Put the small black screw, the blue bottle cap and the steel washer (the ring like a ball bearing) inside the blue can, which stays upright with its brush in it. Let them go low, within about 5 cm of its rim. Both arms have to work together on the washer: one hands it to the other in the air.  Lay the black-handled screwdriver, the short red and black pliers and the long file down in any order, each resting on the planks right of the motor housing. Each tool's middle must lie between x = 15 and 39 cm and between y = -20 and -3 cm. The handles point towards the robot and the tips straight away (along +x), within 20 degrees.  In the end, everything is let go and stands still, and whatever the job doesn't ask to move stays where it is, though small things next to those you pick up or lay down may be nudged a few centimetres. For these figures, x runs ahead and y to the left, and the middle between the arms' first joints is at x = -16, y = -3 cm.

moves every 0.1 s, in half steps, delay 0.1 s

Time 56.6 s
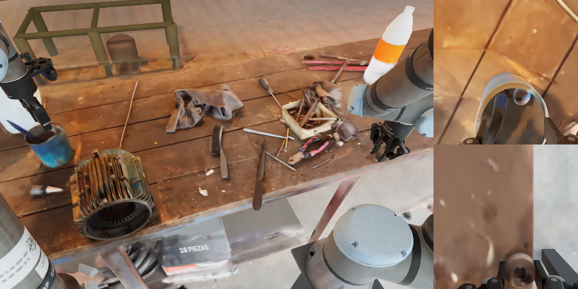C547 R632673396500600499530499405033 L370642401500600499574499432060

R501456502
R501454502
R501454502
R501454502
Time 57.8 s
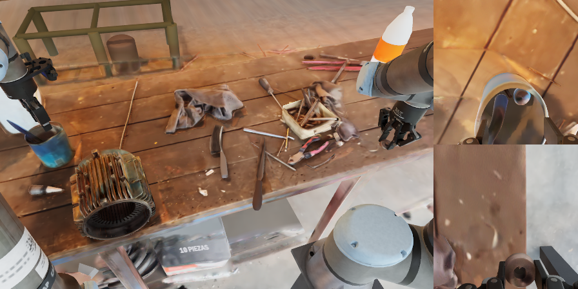C547 R632657396500600499530499405033 L370642401500600499574499432060

R501484502
R501492502
R501496502
R501496502
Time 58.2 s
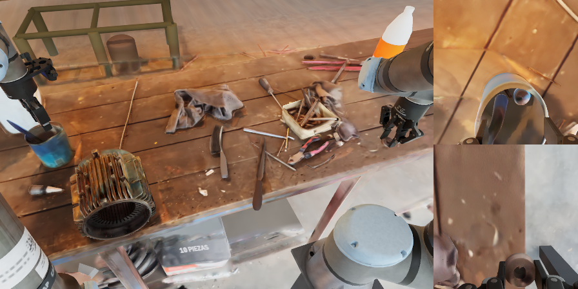C547 R633656397500600499530500405033 L370642401500600499574499432060

hold
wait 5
R492500512502498501490
R468498545508492502490
R428492593517484505490
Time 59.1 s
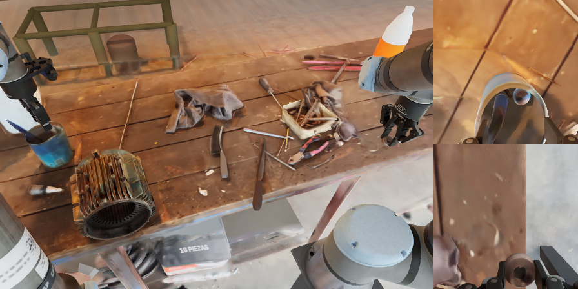C547 R632655399500600501531501405033 L370642401500600499574499432060

R375484650526474510490
R310474700535462515490
R334476669529468513490
R275466691536458519490
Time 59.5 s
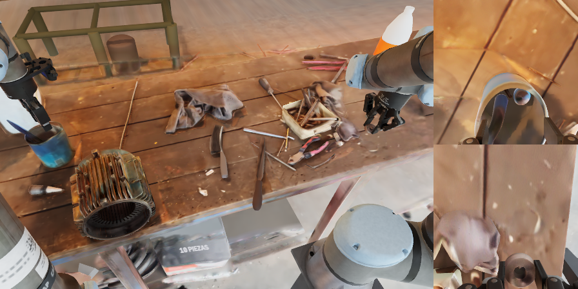C547 R614653418494599513542514410033 L370642401500600499574499432060

R324474639526468516490
R251462659533458522490
R301470618526468518490
R218454632532454526490
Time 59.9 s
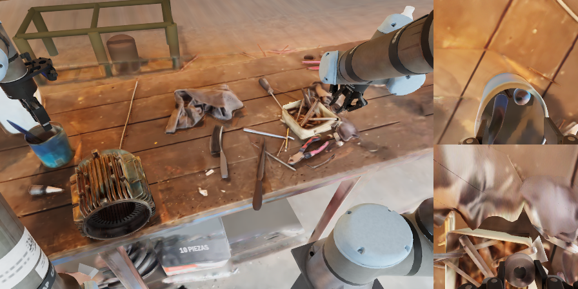C547 R592649435485596523552527419033 L370642401500600499574499432060

R274464597525464522490
R184446599531450530490
R249458568524462524490
R161440558529448534490
